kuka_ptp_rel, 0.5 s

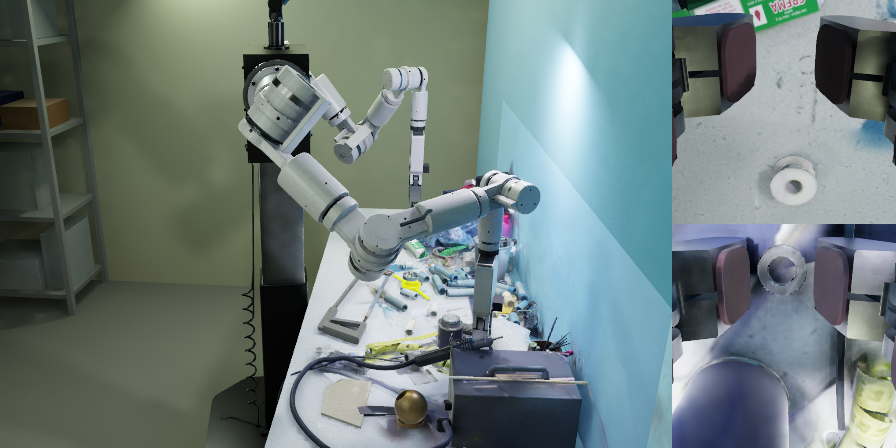R joints 140 -59 49 70 -130 98 44, 479 -470 8, 1 -1 -100, -42 -91 0, 41. L joints -127 -96 140 -107 -33 132 -59, 439 206 156, 0 0 -100, -20 -98 0, 38. Torso joints 362. Base. Camera 4 -1866 884, 8 94 -34, 100 -8 0

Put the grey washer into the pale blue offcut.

R: PTP_REL {A1 0.31, A2 -0.62, A3 -0.24, A4 -0.35, A5 -0.23, A6 -0.03, A7 0.28}
R: GRIP(40.5)
L: GRIP(38.0)
